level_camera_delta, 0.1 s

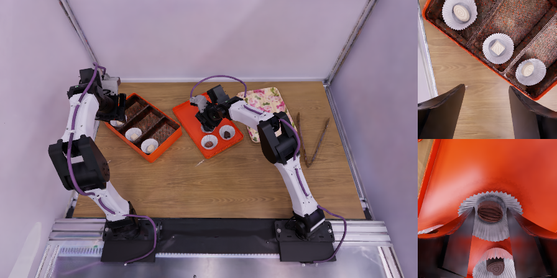R -22 919 650, -52 79 32, 52 -1 86, 43. L -374 771 577, 3 88 47, 100 0 -6, 60. Camera 952, -2 85 53, 100 2 0

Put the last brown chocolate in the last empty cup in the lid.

R499476499500500501499 L500500500500500500501
